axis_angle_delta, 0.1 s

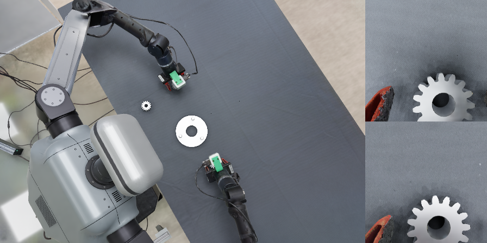R 340 -180 28, 8 49 -87, 99 -15 1, 65. L 380 203 26, 2 -50 -87, -100 -4 0, 64. Camera 246 -61 1231, 6 9 -99, 86 -52 0

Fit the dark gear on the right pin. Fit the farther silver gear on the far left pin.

right position: 0.0 0.2 -0.4; rotation: 0.67 -0.02 0.74 0.3; gripper: 6.4
left position: -0.1 0.0 -0.4; rotation: -0.31 0.40 -0.86 0.2; gripper: 6.4
